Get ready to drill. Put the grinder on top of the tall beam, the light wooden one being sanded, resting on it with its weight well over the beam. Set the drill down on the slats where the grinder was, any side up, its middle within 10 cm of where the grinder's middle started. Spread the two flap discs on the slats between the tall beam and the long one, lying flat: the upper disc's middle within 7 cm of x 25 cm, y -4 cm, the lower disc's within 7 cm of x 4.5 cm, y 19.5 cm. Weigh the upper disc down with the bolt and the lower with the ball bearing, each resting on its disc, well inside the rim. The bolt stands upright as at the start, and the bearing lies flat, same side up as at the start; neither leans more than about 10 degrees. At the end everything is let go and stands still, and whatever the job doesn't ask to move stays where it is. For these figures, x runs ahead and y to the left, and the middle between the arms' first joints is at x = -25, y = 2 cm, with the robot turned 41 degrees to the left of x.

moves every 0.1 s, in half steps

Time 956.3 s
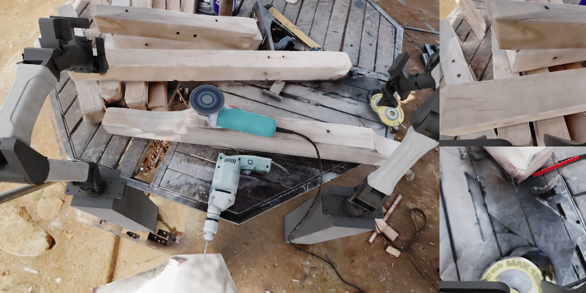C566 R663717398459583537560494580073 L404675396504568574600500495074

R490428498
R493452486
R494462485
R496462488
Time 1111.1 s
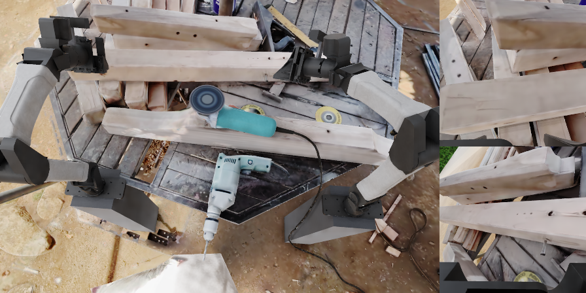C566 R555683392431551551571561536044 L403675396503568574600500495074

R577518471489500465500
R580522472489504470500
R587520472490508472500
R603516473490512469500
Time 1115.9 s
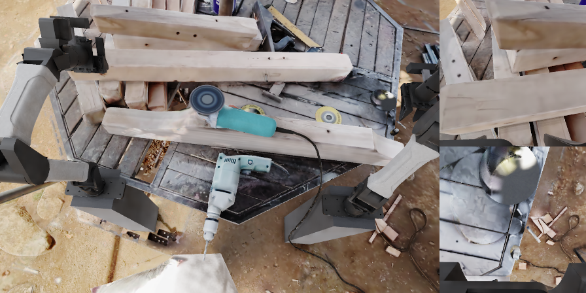C566 R670706365502600504600498493044 L403675396503568574600500495074

R507520487489500506500
R507520487491500505500
R507520487491500505500
R506518490491500505500
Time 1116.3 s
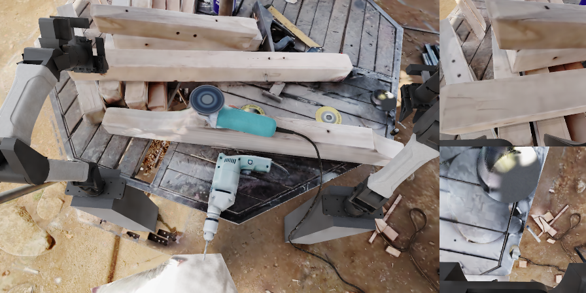C566 R671707364501600501600500493044 L403675396503568574600500495074

R503512494495500503500
R501504497
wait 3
R500520500
R502542499
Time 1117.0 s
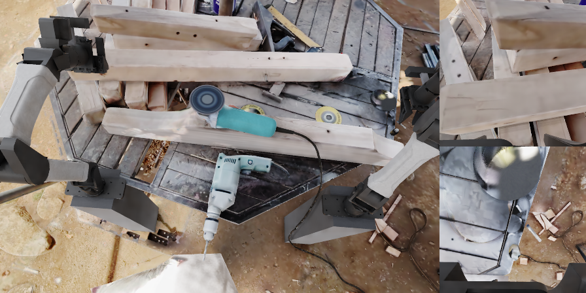C566 R671709363499600499600501493044 L403675396503568574600500495074

R502562499
R504568503
R509562509
R512556514505500497500
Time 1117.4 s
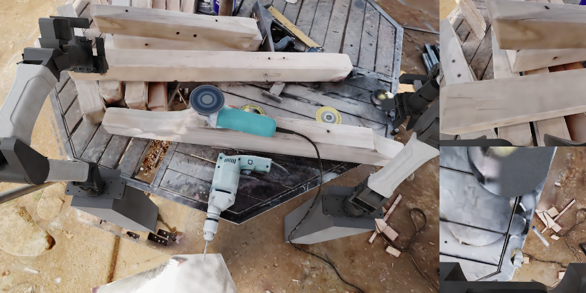C566 R670716361498600497600502493044 L403675396503568574600500495074

R512546514505500497500
R509542513
R505538509
R504540507
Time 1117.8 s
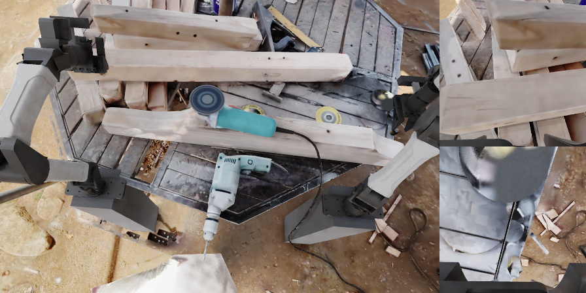C566 R671720362499600498600501493044 L403675396503568574600500495074

R504540507
R504542507
R504542507
R503536505
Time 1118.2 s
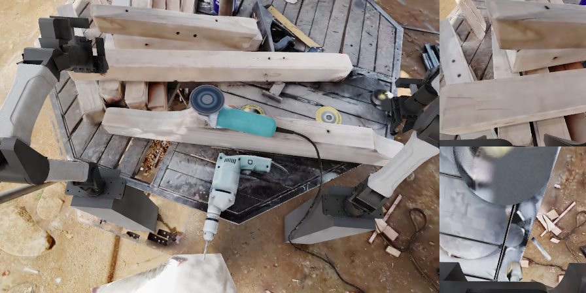C566 R671722362499600498600501493044 L403675396503568574600500495074

R503528505
R503522505
R503522505
R502522504
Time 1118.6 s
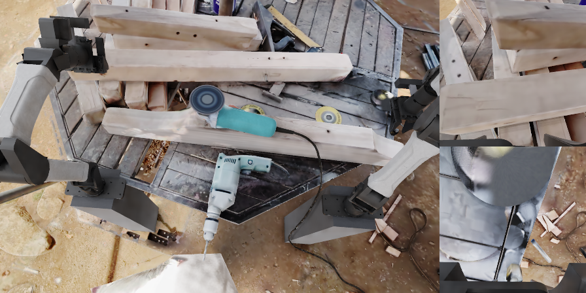C566 R671723362499600498600501493044 L403675396503568574600500495074

R502522504
R502518504
R502512504
R502504504
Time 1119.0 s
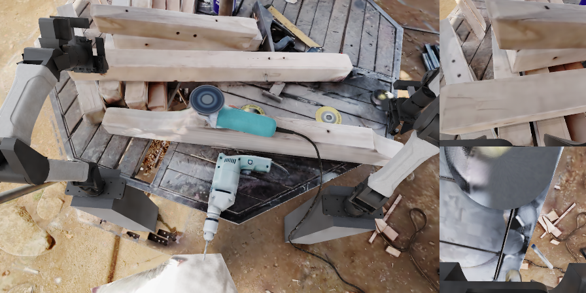C566 R672726363499600499600501493044 L403675396503568574600500495074

hold
hold
hold
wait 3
R497500499500500500495
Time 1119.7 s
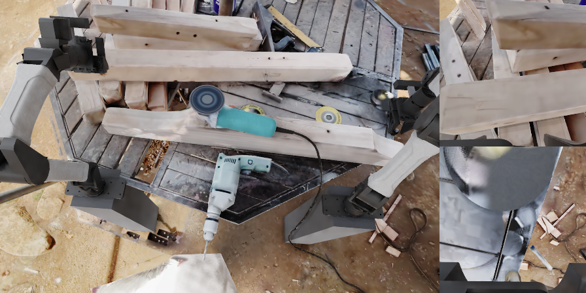C566 R672726363500600499600500493043 L403675396503568574600500495074

R497500499500500500495
R499500498500500500490
R500498500500500500490
R500498500500500500490
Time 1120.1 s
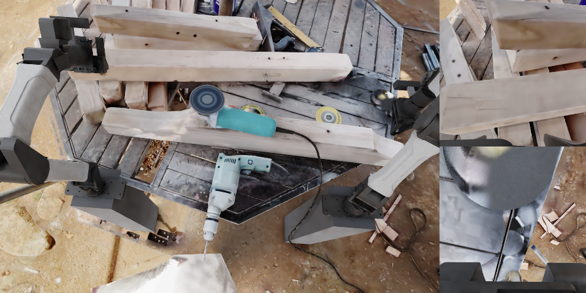C566 R672726363499600499600501493025 L403675396503568574600500495074

R500498500500500500490
R500498500500500500490
R500498500500500500490
R500498500500500500495
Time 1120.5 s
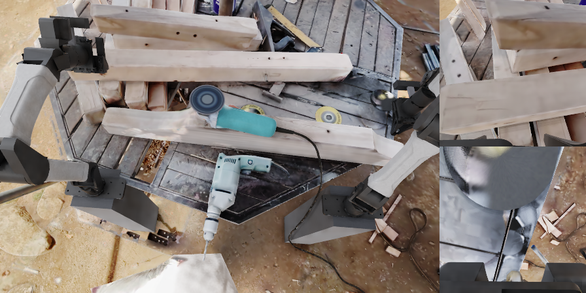C566 R672726363499600499600501493020 L403675396503568574600500495074

R500498500500500500495
R500470500500500500495
R498444501500500500505
R472416508500498500500
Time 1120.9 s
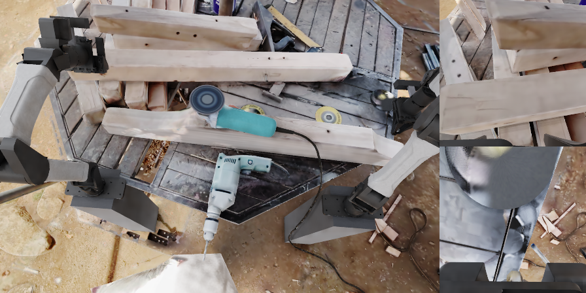C566 R672725363499600498600501493020 L403675396503568574600500495074

R448396516502494499500
R422412519502492499500
R401428522502490499500
R397448523502492499500
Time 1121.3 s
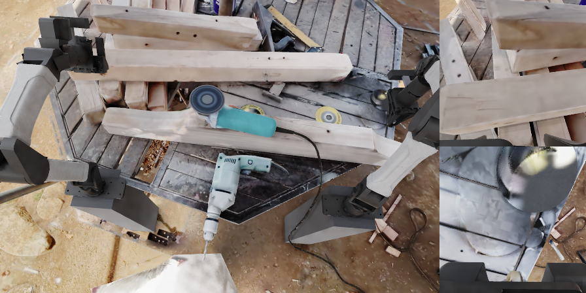C566 R662716367499600499600501500020 L403675396503568574600500495074

R426464509
R429472506500500500500
R423476504498500501500
R409474507500498500500
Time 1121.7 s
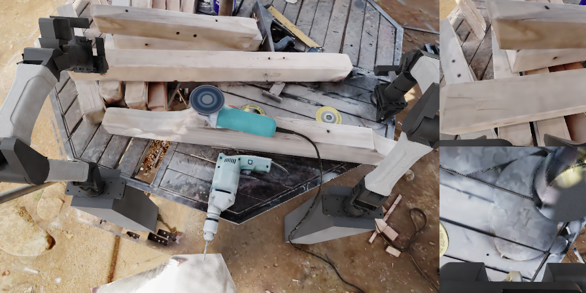C566 R651715371499600499600501504020 L403675396503568574600500495074

R423474504
R423472504500498500500
R422472507502498499500
R413474512502498499500
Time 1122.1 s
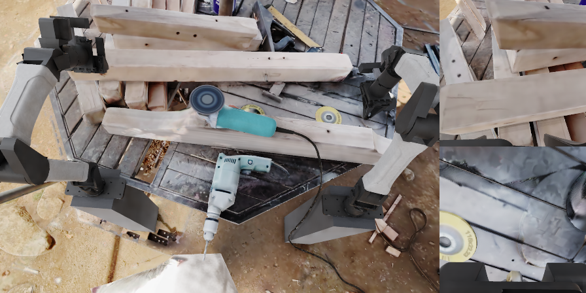C566 R640715373499600498600501509020 L403675396503568574600500495074

R429474508
R426472509502498499500
R426472514502500499500
R417472519503498501500
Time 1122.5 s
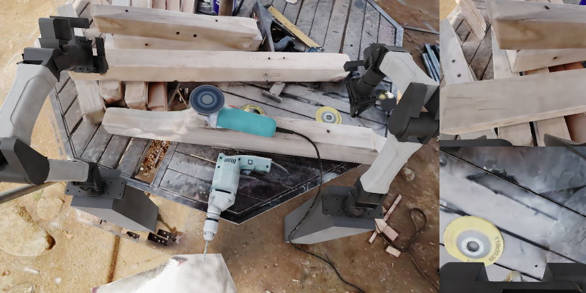C566 R628714376500600498599501513020 L403675396503568574600500495074

R432474517
R431492516500498500500
R435508514497500499500
R433518515496500500500
